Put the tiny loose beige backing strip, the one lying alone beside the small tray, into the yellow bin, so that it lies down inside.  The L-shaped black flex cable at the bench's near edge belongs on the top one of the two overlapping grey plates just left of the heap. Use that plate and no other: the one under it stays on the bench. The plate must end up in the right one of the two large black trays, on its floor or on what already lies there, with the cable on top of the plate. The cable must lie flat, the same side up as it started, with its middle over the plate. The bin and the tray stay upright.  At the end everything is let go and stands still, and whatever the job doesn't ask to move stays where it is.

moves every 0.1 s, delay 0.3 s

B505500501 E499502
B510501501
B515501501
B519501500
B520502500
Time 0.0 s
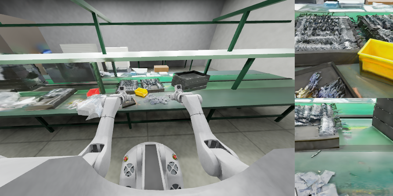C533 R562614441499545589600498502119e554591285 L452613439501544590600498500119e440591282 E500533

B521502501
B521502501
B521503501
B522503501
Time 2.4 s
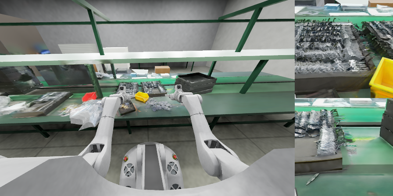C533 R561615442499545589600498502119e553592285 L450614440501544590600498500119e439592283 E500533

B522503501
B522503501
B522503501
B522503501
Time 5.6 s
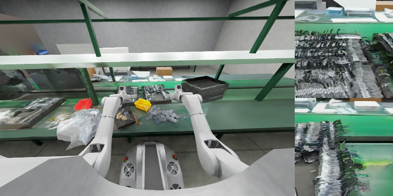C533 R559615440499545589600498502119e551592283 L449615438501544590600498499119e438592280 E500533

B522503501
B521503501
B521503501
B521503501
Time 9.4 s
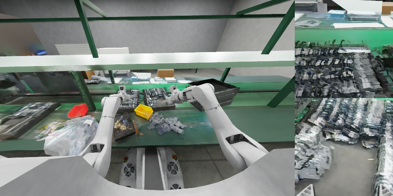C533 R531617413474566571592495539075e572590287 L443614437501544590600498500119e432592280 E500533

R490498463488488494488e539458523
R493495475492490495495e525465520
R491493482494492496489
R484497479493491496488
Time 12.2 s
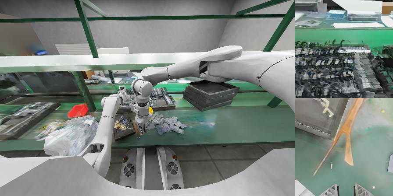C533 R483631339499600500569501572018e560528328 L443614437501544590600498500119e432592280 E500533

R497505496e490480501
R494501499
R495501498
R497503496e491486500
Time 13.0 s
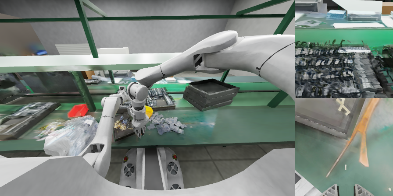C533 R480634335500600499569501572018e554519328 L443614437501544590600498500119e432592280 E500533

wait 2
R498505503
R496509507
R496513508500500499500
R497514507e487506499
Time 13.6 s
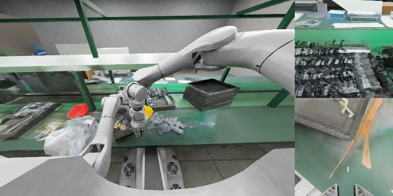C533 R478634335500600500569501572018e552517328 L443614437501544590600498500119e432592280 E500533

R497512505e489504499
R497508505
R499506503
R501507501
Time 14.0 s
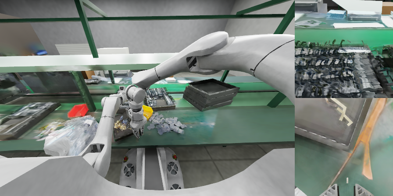C533 R476638338500600499570501572018e549519328 L443614437501544590600498500119e432592280 E500533

R502507501
R502508501
R501508501
R501507500
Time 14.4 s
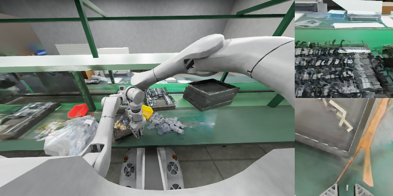C533 R476640339500600500570500572018e547521327 L443614437501544590600498500119e432592280 E500533

R501504500
R500502501
R500502501
R501502501
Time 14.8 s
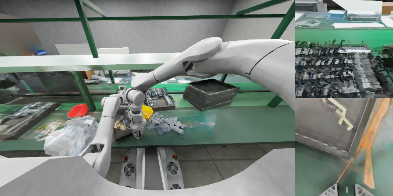C533 R476643338500600499569500572018e547522327 L443614437501544590600498500119e432592280 E500533

hold
hold
hold
R500501501499501500500
hold
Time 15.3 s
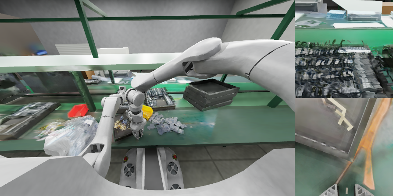C533 R476643339500600500569500572018e547523327 L443614437501544590600498500119e432592280 E500533

R501501499
R500501498
hold
hold
R500501500500500500490
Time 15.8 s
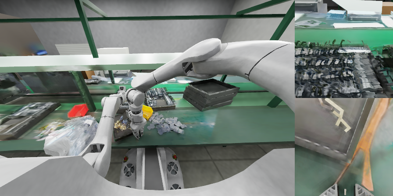C533 R476643339500600499570500572018e547523327 L443614437501544590600498500119e432592280 E500533

R500501500500500500490
R500501500500500500488
R500501500500500500494
hold
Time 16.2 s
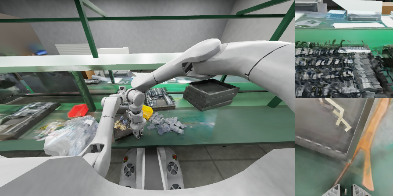C533 R476644339500600499570500572009e547523327 L443614437501544590600498500119e432592280 E500533

hold
R500496501
R500492501
R500483500
R500477501
R498473502
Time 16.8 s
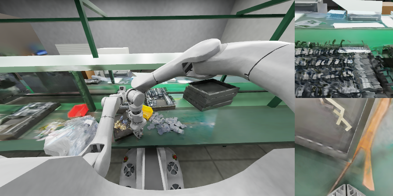C533 R476643339500600499570501572000e547523327 L443614437501544590600498500119e432592280 E500533

R498473503
R499478503
R499483503
R498489501
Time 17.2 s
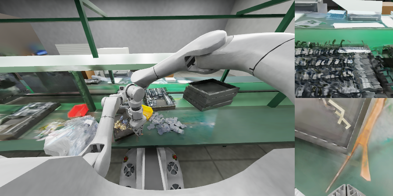C533 R476636338501600498570501571000e547518327 L443614437501544590600498500119e432592280 E500533

R498494501e499492499
R498496501
R499498501
hold
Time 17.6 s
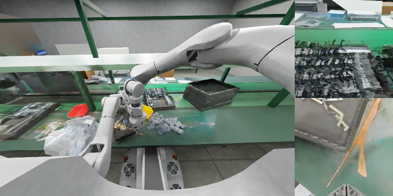C533 R476631339501600499570501572000e548514327 L443614437501544590600498500119e432592280 E500533

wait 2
R500495508501500501500
R500492515502500502500
R500488527504499504500
R499484533505498505500
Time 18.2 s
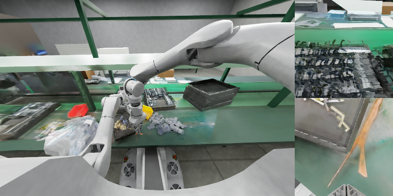C533 R476630339500600499570501572000e548513327 L443614437501544590600498500119e432592280 E500533

R500485529505498504500
R501486529504498504500
R501485532505498505500
R501485534505499505500
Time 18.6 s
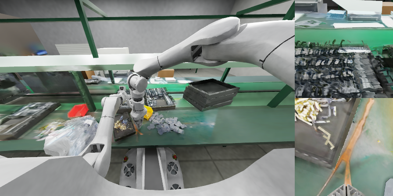C533 R476626349495600504569500573000e551512327 L443614437501544590600498500119e432592280 E500533

R502487534504498505500e511507501
R504489536505498504500e510510501
R506493533504499504500
R506496533503498504500
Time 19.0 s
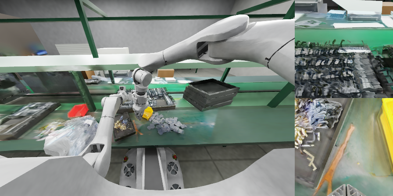C533 R475620362488599510567500574000e555511328 L443614437501544590600498500119e432592280 E500533

R508498535503498504500
R509500533503498503500
R508505533503498504500
R507509534503498504500
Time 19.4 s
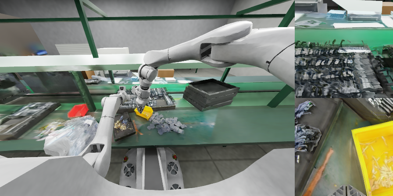C533 R477617376482597516565500576000e558515328 L443614437501544590600498500119e432592280 E500533

R505510529503498504500
R502519523
R500527519
R498522511
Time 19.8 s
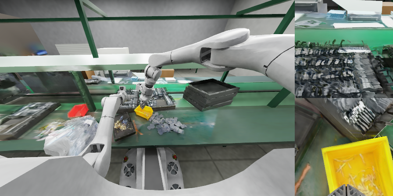C533 R479619390476595519562500578000e559519328 L443614437501544590600498500119e432592280 E500533

R496520505
R496520504
R496520503
R497517502
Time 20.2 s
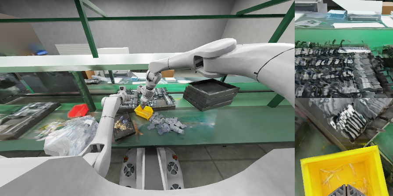C533 R479626397474595520562500579000e555524328 L443614437501544590600498500119e432592280 E500533

R498513501
R499511501e493512498
R499509502e494512498
R498509499
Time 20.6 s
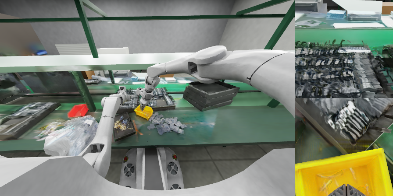C533 R477632398474595520562500579000e552529328 L443614437501544590600498500119e432592280 E500533

R499508499
R498507500
R498507501
R499506500
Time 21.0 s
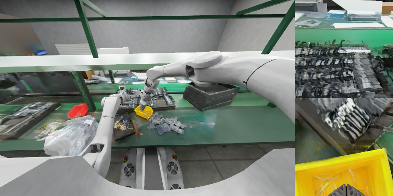C533 R477635399475595520562500579000e550532327 L443614437501544590600498500119e432592280 E500533

R501504500500500499516
R502503500500500499516
R502503500500500499513
R503503499
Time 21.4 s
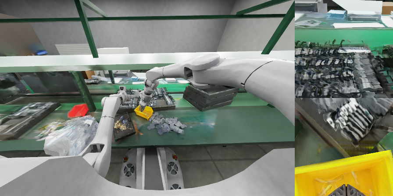C533 R475637399474595520562500579001e548533327 L443614437501544590600498500119e432592280 E500533

R503502499
R503502500
R502501501
hold
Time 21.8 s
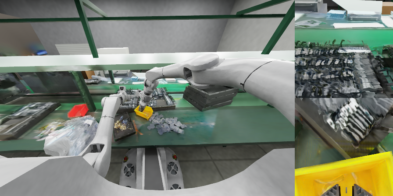C533 R475637399474595520562500579014e548534327 L443614437501544590600498500119e432592280 E500533

hold
hold
hold
R503493498
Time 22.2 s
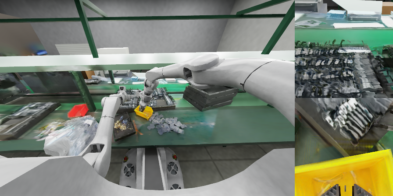C533 R476638399475595520562500579014e549533327 L443614437501544590600498500119e432592280 E500533

R505485497500499501500
R507467494500498502500
R510456492
R519458489502494503506
R527465487503490505506
R532479487503488506513e560488489
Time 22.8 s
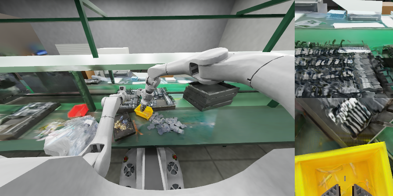C533 R479631396475595519560500580014e556528327 L443614437501544590600498500119e432592280 E500533

R533490487503487505510e556497484
R522494488502490505506
R519499484501490505510
R522503479502488505510
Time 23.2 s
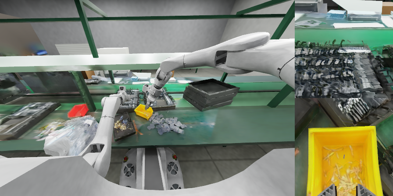C533 R491621391468593518547499588025e575520326 L443614437501544590600498500119e432592280 E500533

R517502483501490504506
R512504480501490504511
R510509474501488504510
R510511471500489504506
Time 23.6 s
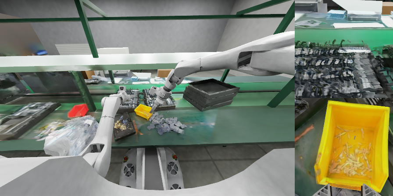C533 R500622384460591514533500594036e591521320 L443614437501544590600498500119e432592280 E500533

R506509475500491503510
R504508478500492503509
R502506481500493502505e512510489
R502506485500495502500e510510491
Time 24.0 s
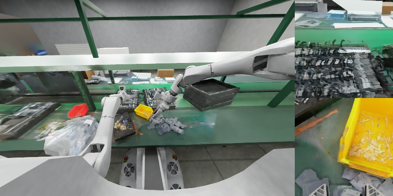C533 R506627374455589508518500598047e600522314 L443614437501544590600498500119e432592280 E500533

R501505487500496502500
R500503490500497502500
R500502492500497501500
R500502492
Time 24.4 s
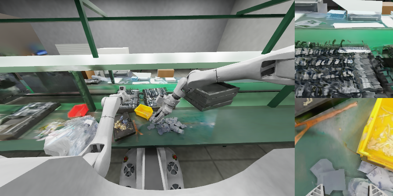C533 R508630368453588505509500600053e604525310 L443614437501544590600498500119e432592280 E500533

R500502492499498501500
R500502494500497501500
R500502494
R500502493500498501500
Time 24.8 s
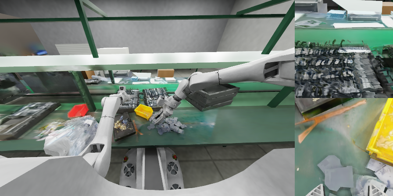C533 R508631365452587503506500600053e606526309 L443614437501544590600498500119e432592280 E500533

R500501495
R499500497
R499499498
R499499498
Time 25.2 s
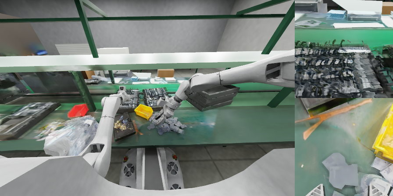C533 R509632363451587502503499600053e607526308 L443614437501544590600498500119e432592280 E500533

R498500498
R499500498
hold
hold
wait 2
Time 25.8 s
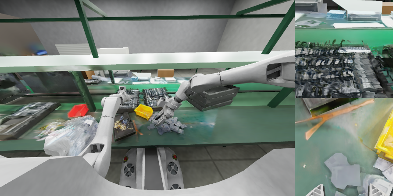C533 R509632362451587502503499600053e607526308 L443614437501544590600498500119e432592280 E500533

R495503501
R489506501
R484509502
R483509503499500501500
R486509502
R488505502
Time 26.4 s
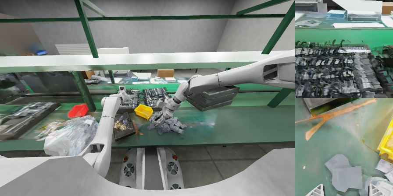C533 R507634362451587502502499600053e606527309 L443614437501544590600498500119e432592280 E500533

R490504502
R492504502
R493504502
R493503502
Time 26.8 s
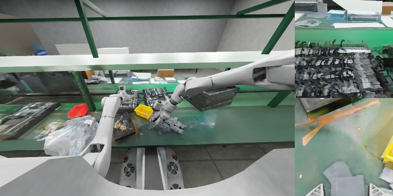C533 R503638362451587501502501600053e602530312 L443614437501544590600498500119e432592280 E500533

R493502503
R493502503
R493502503
R494501502
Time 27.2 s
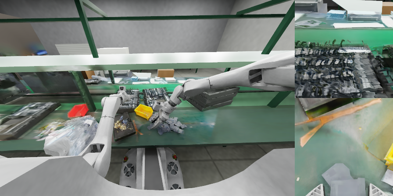C533 R501641362451587500502501600053e601531312 L443614437501544590600498500119e432592280 E500533

R496499502
R497499501
R497499501
R497499501
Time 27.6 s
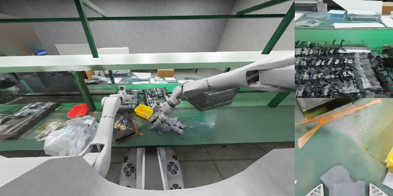C533 R500642363451587501502500600053e600532313 L443614437501544590600498500119e432592280 E500533

R497499501
R497499501
R497499501
R497499501
R497499501
R497499501
R497499501
R497499501
R497499501500500501495
R497499501500500501495
R498499501500500500493
R498499500500500500493
R499499500500500500493
R499499500500500500493
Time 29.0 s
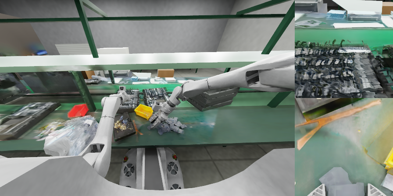C533 R500642363450587501502500600048e600532313 L443614437501544590600498500119e432592280 E500533

R500499500500500500493
R500499501500500500493
R500499501500500500493
R500499501500500500495
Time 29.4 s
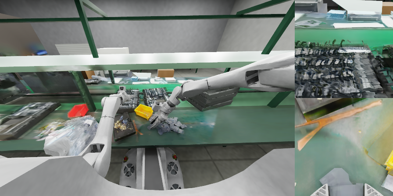C533 R499642363450587501502500600041e600532313 L443614437501544590600498500119e432592280 E500533

R500500501500500500495
R499494501500500500507
R499489501
R498480502
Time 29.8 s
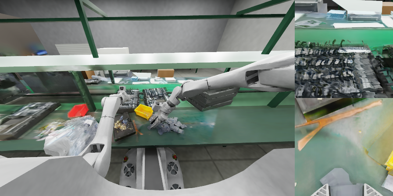C533 R499641363450587501502500600039e600532313 L443614437501544590600498500119e432592280 E500533

R500475503
R500477503
R501482503
R500490501
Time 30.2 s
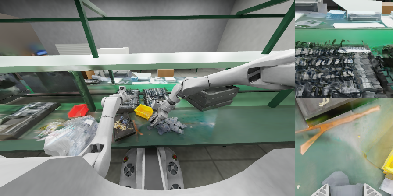C533 R499636363451587500502501600039e600529313 L443614437501544590600498500119e432592280 E500533

R500496501
hold
hold
hold
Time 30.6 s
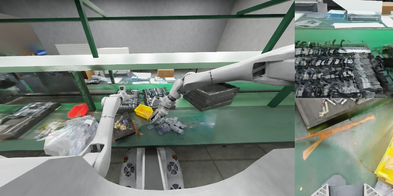C533 R499631364451587501502500600039e601526313 L443614437501544590600498500119e432592280 E500533

R503499504501504500500
R505498507501507500500
R510497513500512500500
R514496519500516500500
R518496521500518500500
R519497521500519500500
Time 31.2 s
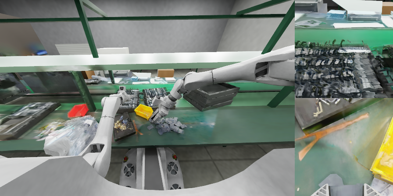C533 R500630366451587505509500600039e602526312 L443614437501544590600498500119e432592280 E500533

R519498521500520500500
R519498520500520500500
R519498519500519499500
R519499520500519499500
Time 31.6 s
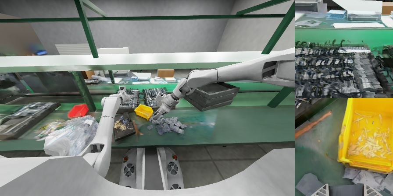C533 R506628375453586517535500594039e605527310 L443614437501544590600498500119e432592280 E500533

R518499520500519500500e501511498
R518499520500519500500e500512499
R518504516499520500500
R517502517499520499500
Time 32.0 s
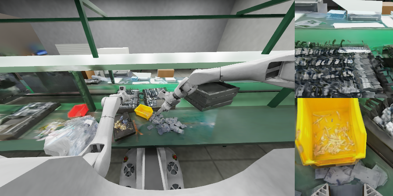C533 R512625384460586530559500581039e606528309 L443614437501544590600498500119e432592280 E500533

R514500519500520500500
R512499520500519500500
R514500524500519500500
R516498530500519500500
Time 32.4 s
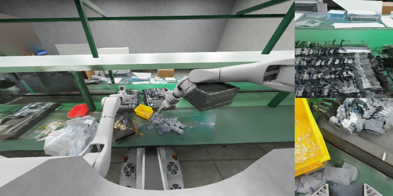C533 R518625392470587540580500560039e605531309 L443614437501544590600498500119e432592280 E500533

R515500531500520500500
R513501530500520500500e483510512
R510502528500519500500
R510505525500519500500
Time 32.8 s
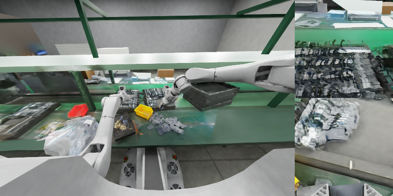C533 R523624401480587545592500539039e602532311 L443614437501544590600498500119e432592280 E500533

R507505524500519500500
R506504523500518500500
R504506528500510499500e473497515
R503507531500503499500e474495514
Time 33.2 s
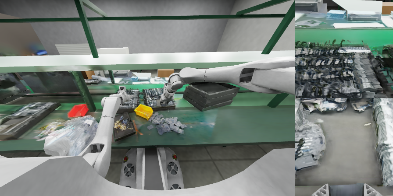C533 R529624414495587550600501509039e594535317 L443614437501544590600498500119e432592280 E500533

R502501525
R501509514
R502517510
R503520507
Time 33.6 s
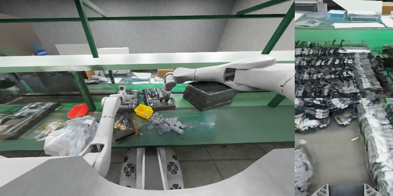C533 R530626425501587550600501496039e584536321 L443614437501544590600498500119e432592280 E500533

R502514503
R502512501
R503513501e497500501
R503514500e497499501
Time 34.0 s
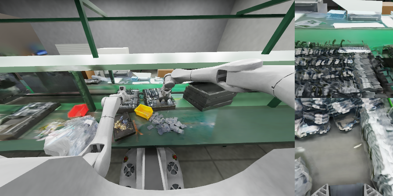C533 R529629430501587550600501496039e579538323 L443614437501544590600498500119e432592280 E500533

R500507502
R500505502
R502506501
R502509499
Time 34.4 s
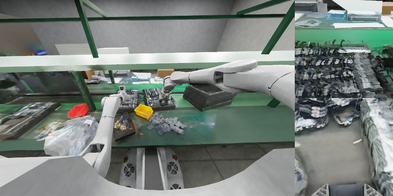C533 R530634430502587550600500497039e578538323 L443614437501544590600498500119e432592280 E500533

R502510499
R503508499
R504505500500500499514
R503504500500500499514
